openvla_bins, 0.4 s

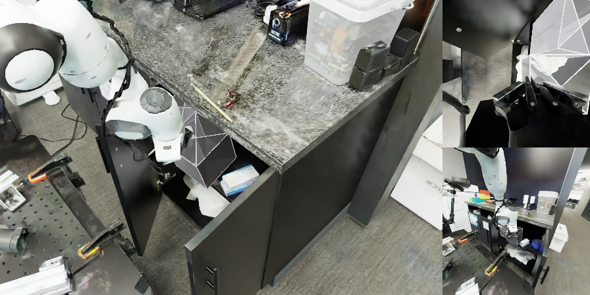R -132 24 1180, 4 38 92, 65 -71 26, 4. Camera 1028, 0 -68 -73

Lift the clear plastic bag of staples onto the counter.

122 130 119 125 126 131 1
